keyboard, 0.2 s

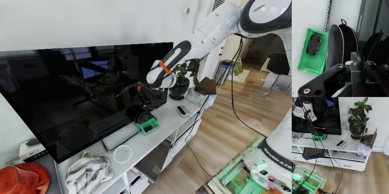R -15 472 618, -33 94 -4, -76 -24 61, 6. Camera 681, 1 53 85, 100 -2 0

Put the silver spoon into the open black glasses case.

> a16 r8 s5 k1 e2 j1 x6
